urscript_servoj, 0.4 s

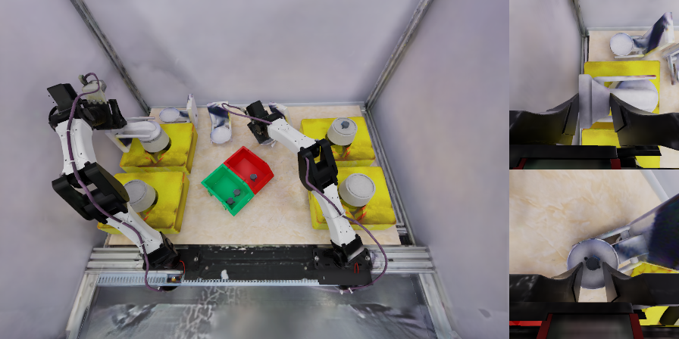R joints 32 140 122 -37 18 -8, 524 -49 52, 61 3 -79, 45 -83 32, 40. L joints 31 108 106 -39 22 21, 460 522 238, 78 4 -62, 2 -100 -4, 55. Camera -111 -23 857, 49 3 -87, 0 -100 -3
servoj([0.5503, 2.4454, 2.1334, -0.6528, 0.3092, -0.1456]) # right
rq_move(134) # right
servoj([0.5425, 1.8934, 1.8557, -0.6884, 0.3811, 0.3671]) # left
rq_move(87) # left

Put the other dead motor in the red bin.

rq_move(133) # right
servoj([0.5449, 1.9362, 1.8714, -0.7038, 0.3841, 0.3678]) # left
rq_move(211) # left
